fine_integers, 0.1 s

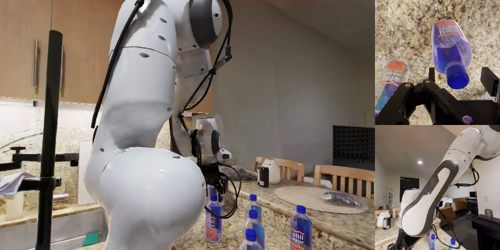R 470 267 172, 23 7 -97, -26 97 1, 66. Camera -121 -284 452, 63 78 4, 78 -63 1
46957,26711,17192,-3807,28740,552,6582

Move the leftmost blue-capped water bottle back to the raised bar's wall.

47130,26602,17155,-3797,28696,474,6561
